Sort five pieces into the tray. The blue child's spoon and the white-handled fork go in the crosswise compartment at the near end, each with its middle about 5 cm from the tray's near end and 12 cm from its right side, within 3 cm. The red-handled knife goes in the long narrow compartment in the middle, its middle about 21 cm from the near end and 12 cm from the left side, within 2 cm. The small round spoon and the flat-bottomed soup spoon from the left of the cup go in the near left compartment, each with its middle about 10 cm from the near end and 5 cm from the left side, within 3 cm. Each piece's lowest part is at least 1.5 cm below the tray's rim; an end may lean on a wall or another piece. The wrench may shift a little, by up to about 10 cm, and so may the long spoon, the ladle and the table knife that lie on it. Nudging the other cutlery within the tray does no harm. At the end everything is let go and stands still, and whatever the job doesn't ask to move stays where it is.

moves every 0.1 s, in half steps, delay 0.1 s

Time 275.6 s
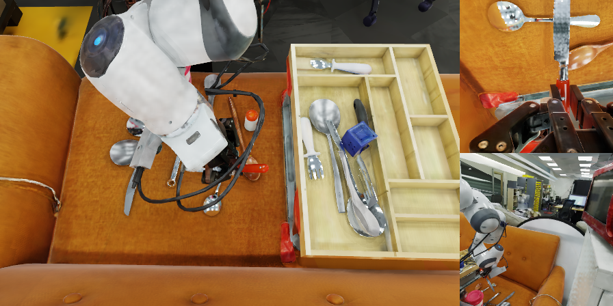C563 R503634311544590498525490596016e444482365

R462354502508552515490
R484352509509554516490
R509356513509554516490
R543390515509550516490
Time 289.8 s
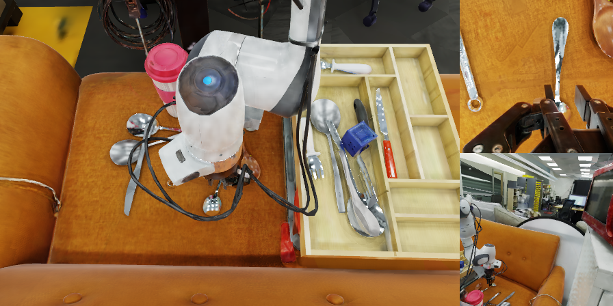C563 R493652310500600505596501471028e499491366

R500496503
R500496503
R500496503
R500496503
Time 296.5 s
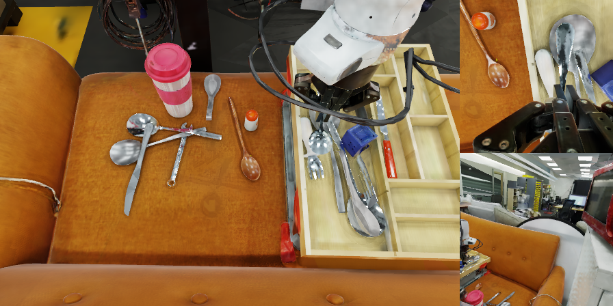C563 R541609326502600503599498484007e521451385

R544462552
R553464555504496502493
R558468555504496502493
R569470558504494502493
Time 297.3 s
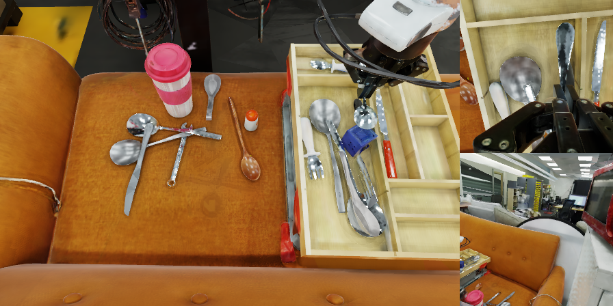C563 R561607337502600504599498489007e528450394

R556480535
R561484537501496501493
R562488538501494501493
R572492540503494503493
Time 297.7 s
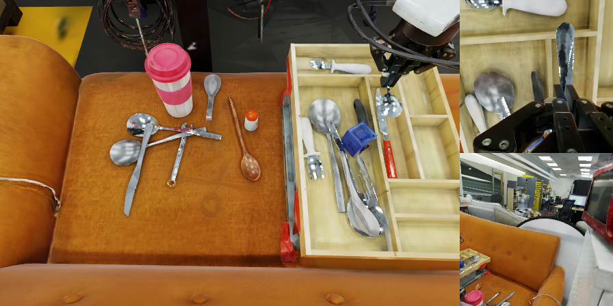C563 R572605343503600504600497492007e532450398

R558494534
R559496533501496504493
R554496529
R551496526501496504493
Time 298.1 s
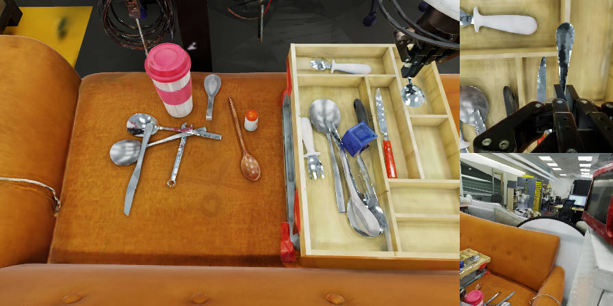C563 R583605348503600505600497494007e535452401

R546496523
R536496519
R526500514500498503493
R518504511
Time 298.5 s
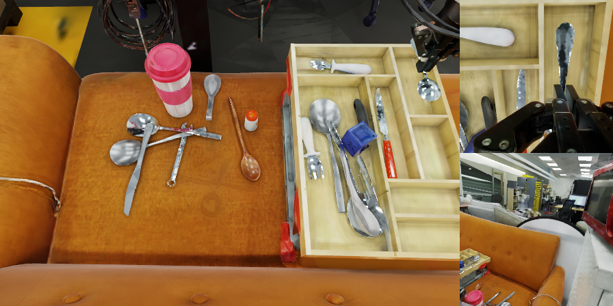C563 R591606352504600505600497495007e538454404

R511506509
R508506509501498504493
R511504509
R512504510
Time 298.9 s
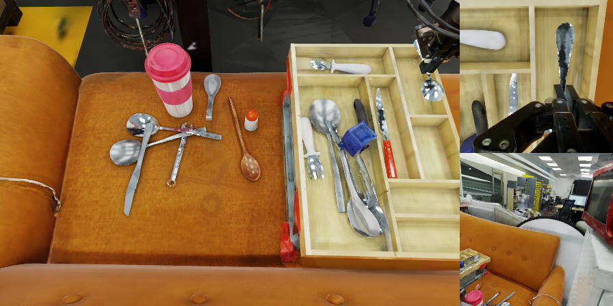C563 R594608352504600505600496496007e539456405

R512502510
R507500510
R501496507
R497492506
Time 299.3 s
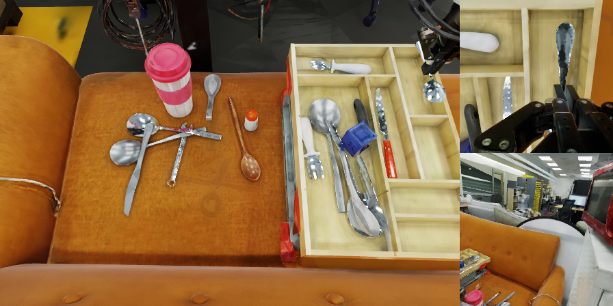C563 R596609353504600505600497496007e540458405

R497490506
R495490507
R496490504
R496490504
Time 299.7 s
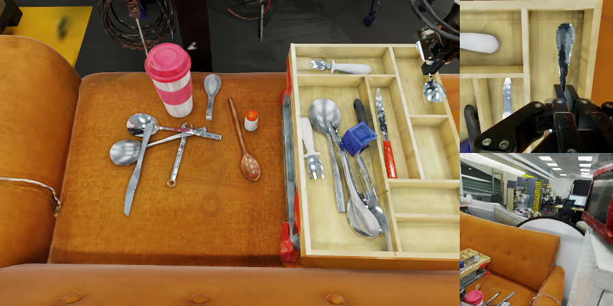C563 R596609353503600505600497496007e540458405

R497492503
R497492503
R497492503
R497494503
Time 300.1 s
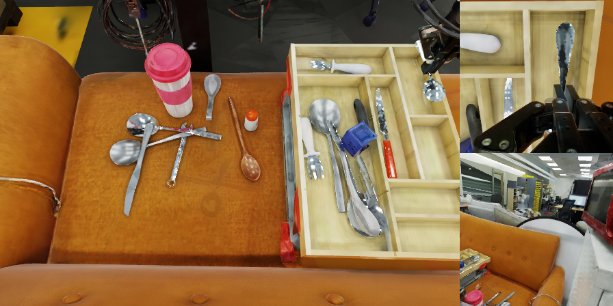C563 R596609354502600505600498497007e541458406

R497494503
R497496503
R496498504
R496500504
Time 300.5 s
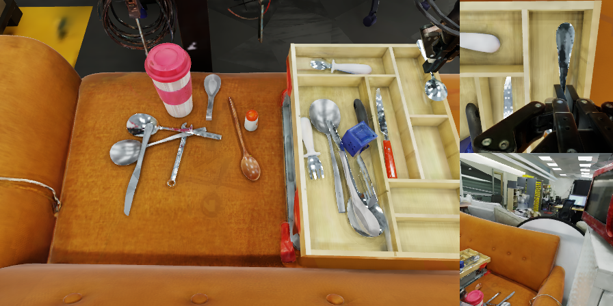C563 R596608353502600505600498497007e540458406

R496500504
R497500503
hold
hold
hold
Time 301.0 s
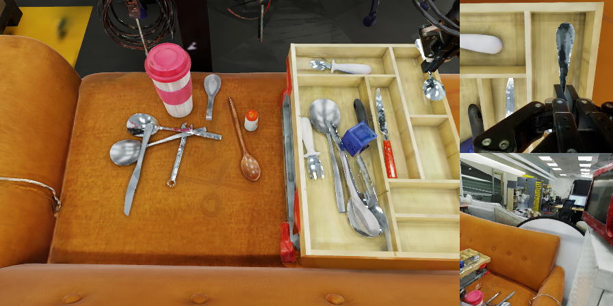C563 R595608354501600506600499497007e540458406

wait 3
R500526506
R498554510500498500493
R498572510
R501588504
R506584495
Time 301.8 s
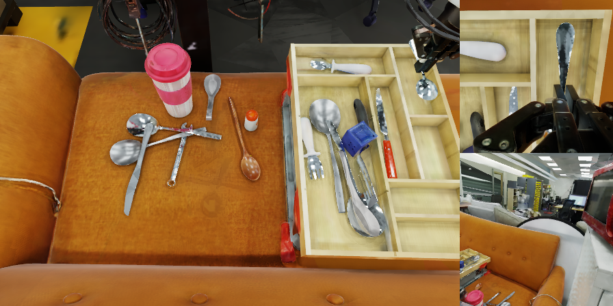C563 R593612356500600507600500497007e541459406

R510576488
R514560482497500494493
R516548482497500494493
R515540484497500494493
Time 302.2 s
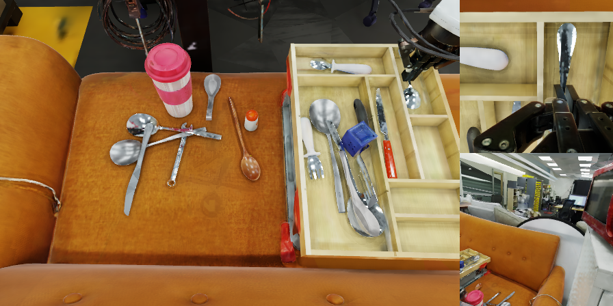C563 R592619357499600507600501497007e542465405

R516534485
R515528487497498494514
R515524487499498496507
R515524487499498496506
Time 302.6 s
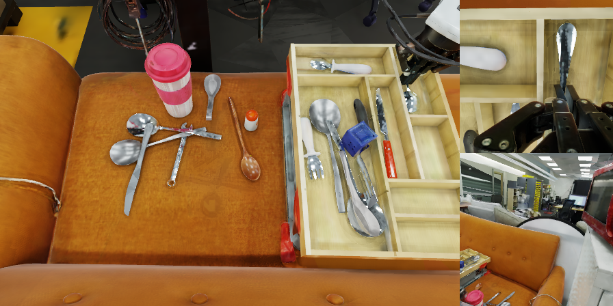C563 R592621357500600506600500497012e542467405

R516524488
R512522489
R509518492
R507510496
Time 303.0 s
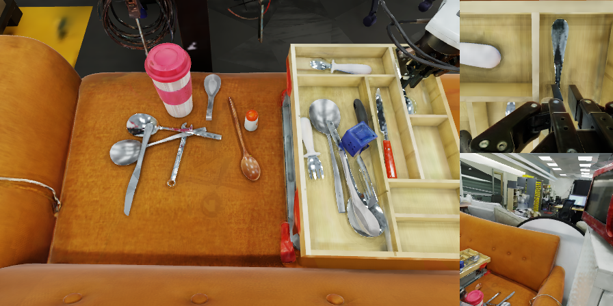C563 R593623356501600506600499497014e542469404

R506502500
hold
hold
hold
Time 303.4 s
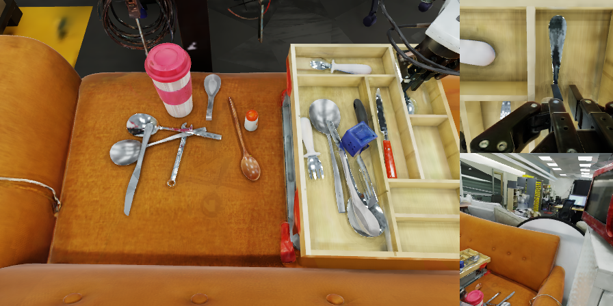C563 R594624355502600506600498498014e542469404

R499480501
R500460500
R493420495503500500500
R482382492
R445388488510500502517
R410408490517500504517
R381434492521500505514
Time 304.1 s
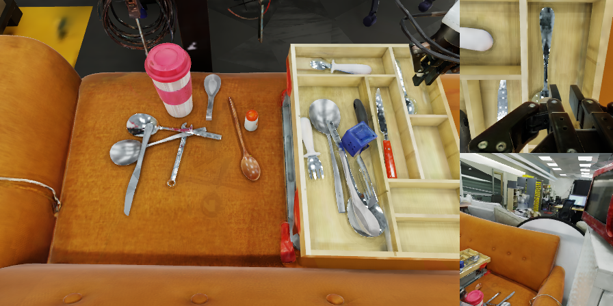C563 R595615351504600506600496498021e540464403

R397456502518500505505
R399468508520500504500
R404470514520500504500
R400470512521500502500
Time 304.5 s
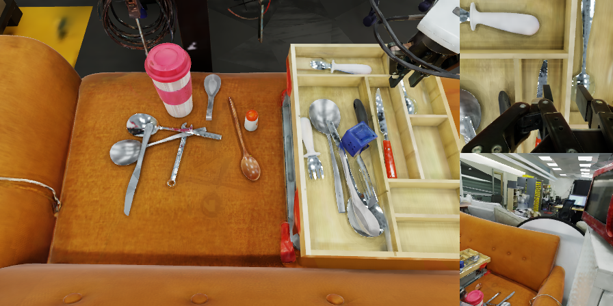C563 R581612347503599513600497498031e534457396

R419468512518500502500
R415466507518500502500
R412466507518500502500
R402466505520500501500
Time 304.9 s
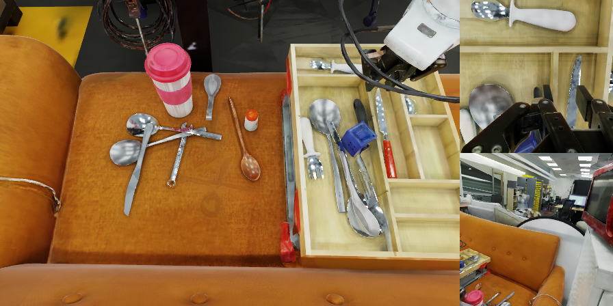C563 R569612345502598519600498498031e529455391

R417468510517500501500e450458472
R416468509518500499500
R412466507520500501500
R401466504521498502500
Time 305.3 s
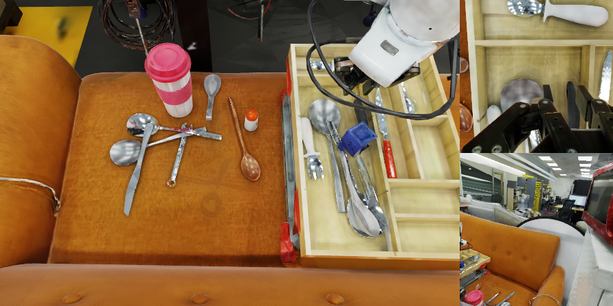C563 R558612342504596526600497497031e523454386

R416466506517498504500
R412470507517498504500
R406472507518496505500
R398474507518496505500
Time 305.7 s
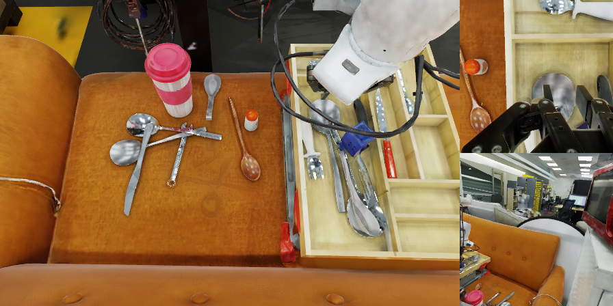C563 R547612340505594533600496496031e517454381

R411474506515496505500
R405484505517496506500
R402492508518496508500
R393500508518496508500
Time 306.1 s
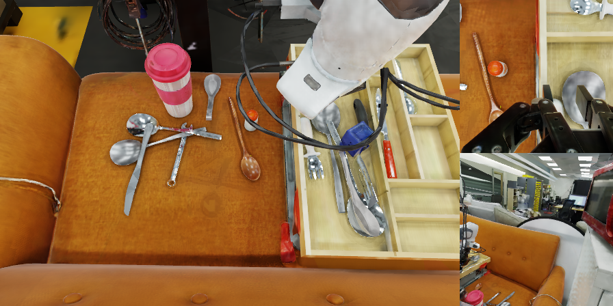C563 R535612339506592540600495496031e511454377

R412502507515496508500
R412512507515496508500
R412520507517496506500
R405530505520496507500
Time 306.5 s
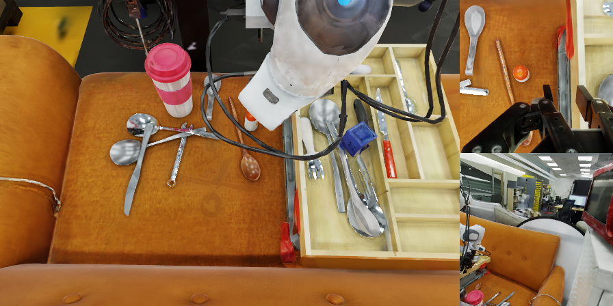C563 R524614339506589545600496496031e506456373

R419524503517496506500
R420532505517496506500
R420538508518496508500
R416544512518494508500
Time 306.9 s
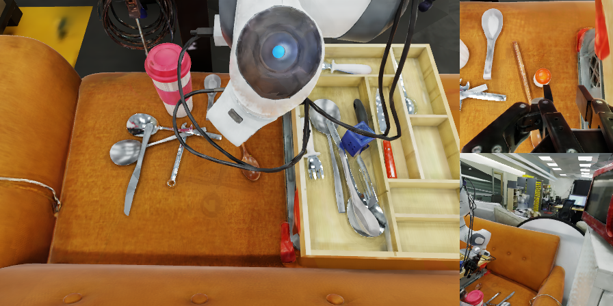C563 R513619340506586551600496495031e502462369

R427536509515494508500
R429542511517494506500
R429546514518496508500
R423552516521496508500
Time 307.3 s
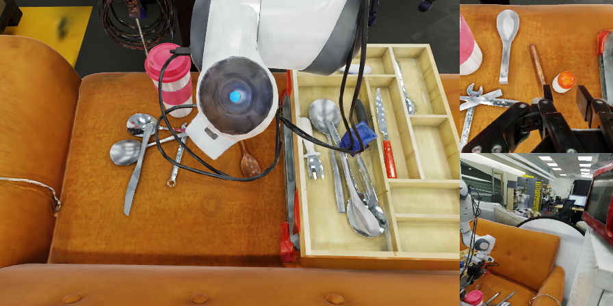C563 R505627342506582557600496496031e498470366

R432542511517496509500
R432544511515494508500
R434542511515494508500
R437538511517494506500e469564493
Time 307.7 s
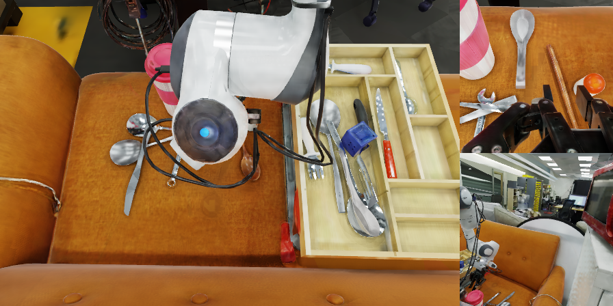C563 R497636345506578562600496496031e495480364

R440532509515494508500
R446524506512496508500
R457518506512496508500
R467512508510496508500
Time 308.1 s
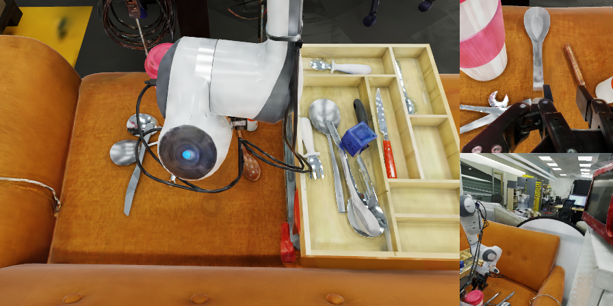C563 R491642347506575566600496496031e491488363

R473508509510494508500
R474504510507494507500
R474502510507494507500
R471500510507496507500
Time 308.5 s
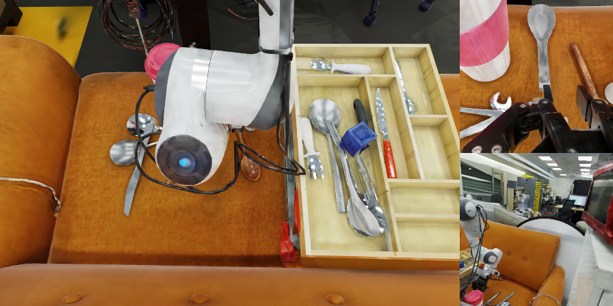C563 R490646348506574567600496496031e490492363

R471500510507496507500
R473496506507496507500
R474492504507496507500
R477488502507496507500
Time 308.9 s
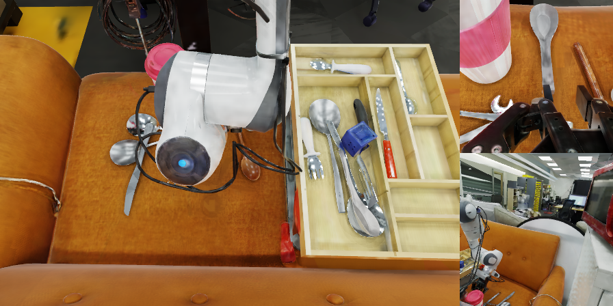C563 R489648350506573568600496496031e489494364

R479486500507496507500
R477484499505496509500
R476484500505496509500
R479486500504498507500
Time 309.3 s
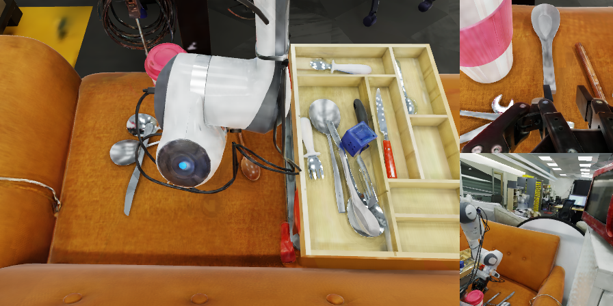C563 R489648350505573568600496497031e489495364

R484488501504500507500
R492490500
R497494500
R500496500
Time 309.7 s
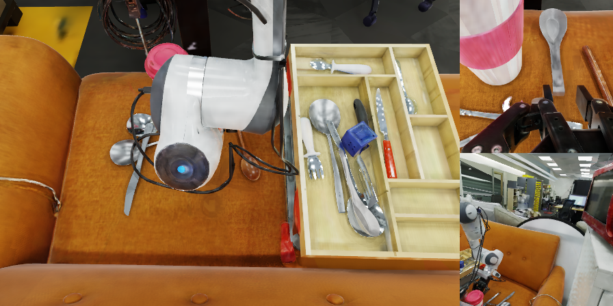C563 R486647350502572570600499498031e489495364

hold
hold
hold
hold
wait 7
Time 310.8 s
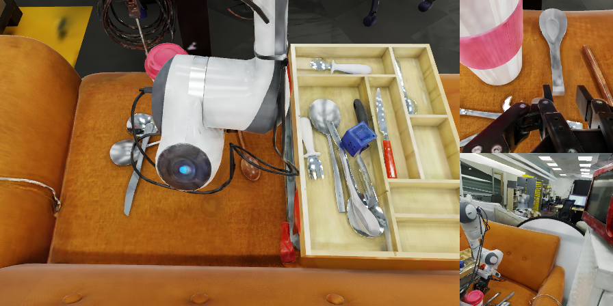C563 R486646350502572570600500498031e489495364

R501510518
R499520531
R498526540
R500526530
R503532524
R506534519494500497500
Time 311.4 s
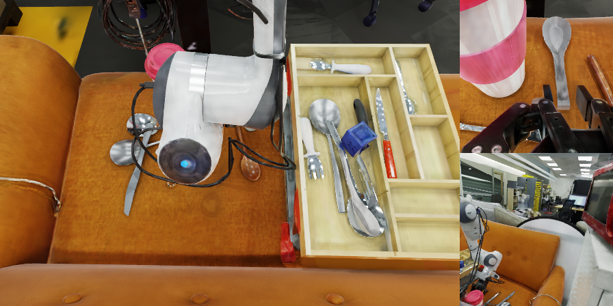C563 R485647354501570571600501498031e489495364

R508536517494502497500
R509536513494502497500
R508536512494502497500
R509538510493502495500
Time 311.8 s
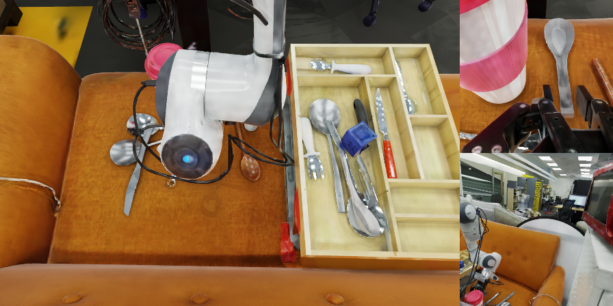C563 R485649357500570571600502498031e490495364

R511534509493502495500
R512534508495502494500
R512532508496502496500e484518501
R511530503496502496500e483516499
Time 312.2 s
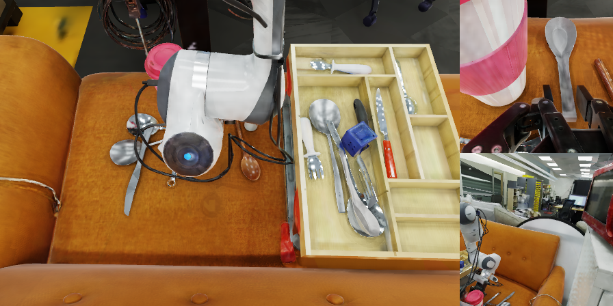C563 R485651358500570571600502498031e490496364

R510528499496502496500
R507524496494502497500
R506524492494504497500
R507522493494504497500
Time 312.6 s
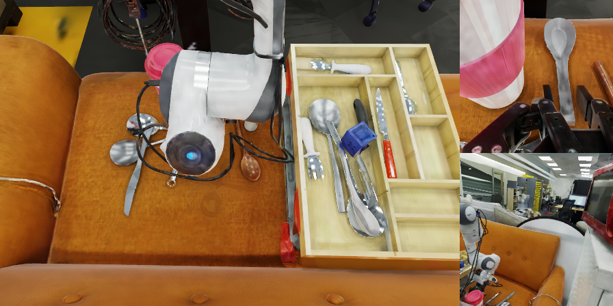C563 R485651359500570571600501499031e489497364

R504520496496504496500
R504518496497502497469
R504518496497502497469
R503516497497500497472
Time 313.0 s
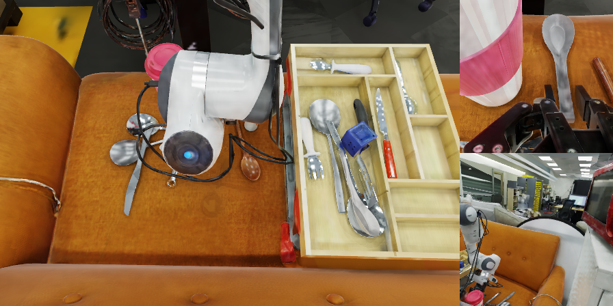C563 R486652358501571570600500498023e488497364

R503512497499500499482
R502510496497500500485
R502508496497500500485
R502508496497500500485
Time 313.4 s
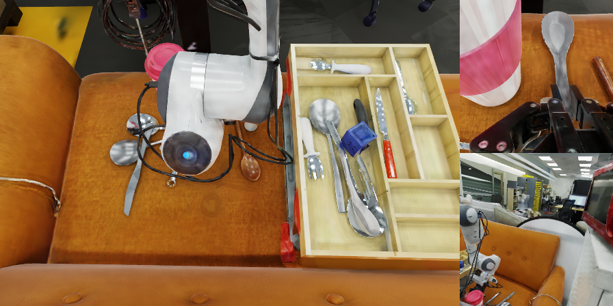C563 R486653358502571570600500497015e488498364

R502506496
R500504497
R500504497
hold
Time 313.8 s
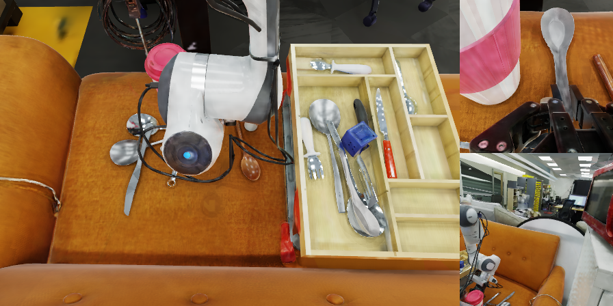C563 R486654358502572570600500497015e488498364

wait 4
R506480497
R510462496
R530428486
R549392480
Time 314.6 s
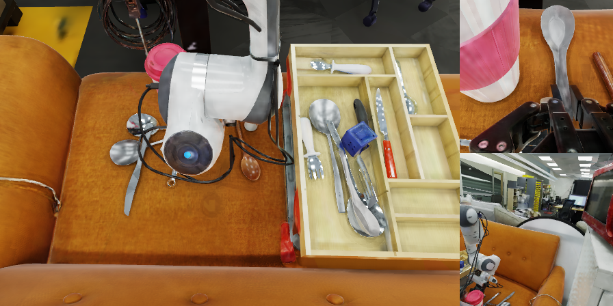C563 R487654357502573569600499498015e488497364

R569358478500502500490
R580336481500502500490
R559360500
R559356508
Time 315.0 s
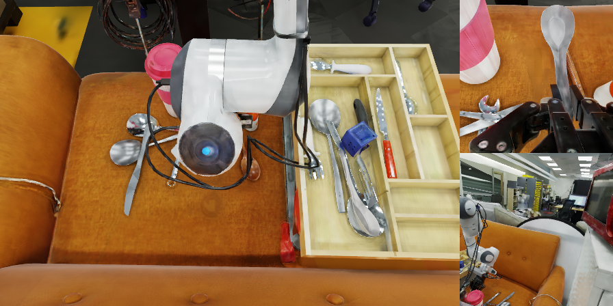C563 R496642348503576565600499498015e491487363

R560354513506504500490
R573348509504506499490
R586340505504506499490
R564368517507504499490
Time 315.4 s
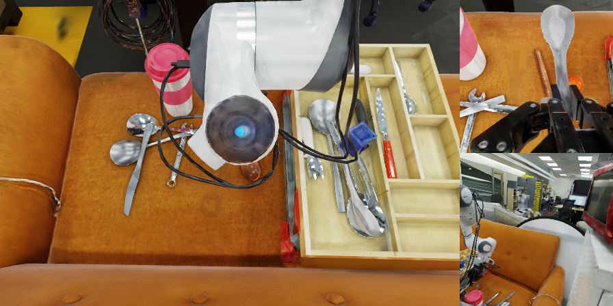C563 R506628342503578562600498497015e495475364

R573376520507504499490
R582384522507504499490
R591396525506504497490
R595406527504504499490
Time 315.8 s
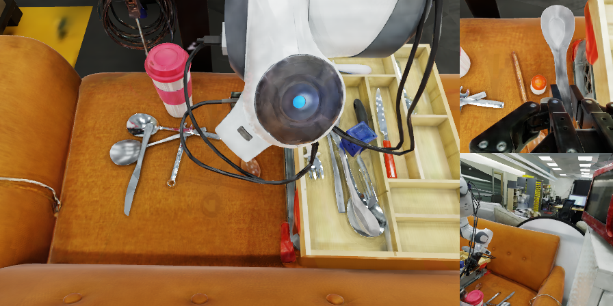C563 R518615338505580560600497496015e499465367

R592416530506504500490
R564432534508502500490
R562442535508502500490
R566448531507502499490
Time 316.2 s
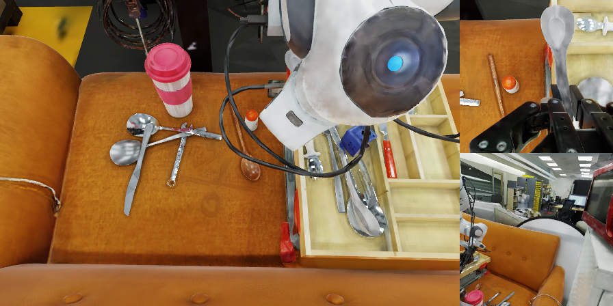C563 R532608337505581558600497495015e503460370

R582450528507504499490
R567456526507502499490
R572460526507502499490
R578464526506502500490
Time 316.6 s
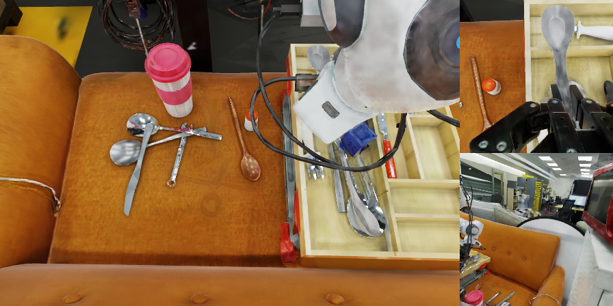C563 R543605338507582557600496494015e506460372

R588468525506502500490
R568474524506502500490e519500509
R572480526507500499490e521508508
R575484523506500500490
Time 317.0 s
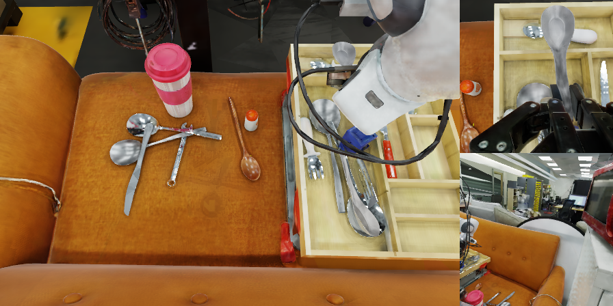C563 R555603338508583555600495493015e510460373

R583488519
R566490519506500503490
R571490522506500503490
R575488523506500503490
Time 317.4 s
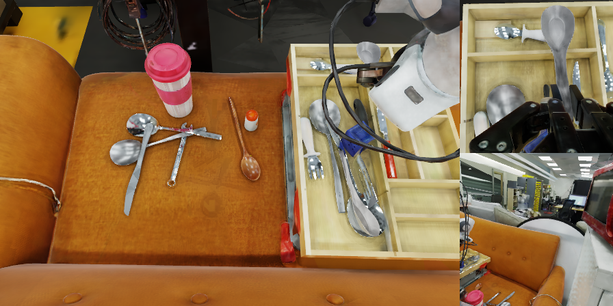C563 R566603338509584553599494492015e513463375

R585488522
R567486523507498502490
R567488523507498502490
R563490521507498502490
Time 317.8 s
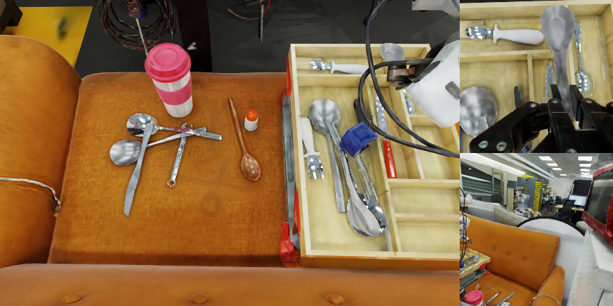C563 R578603339510585552599494491015e517467376

R560488521507498502490
R554488521507498502490
R547488522507498502490
R537490523508496503490
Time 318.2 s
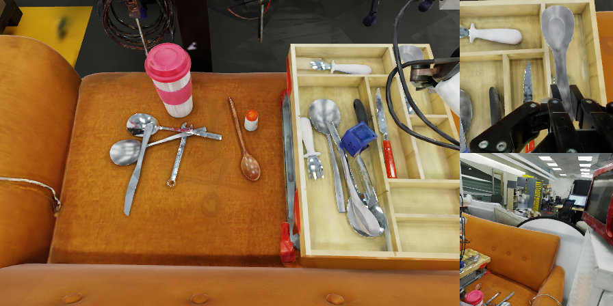C563 R587603338511586550599493490015e520471377

R529492523508496503490
R523494522508496503490
R519494524508496503490
R517494525508496503490
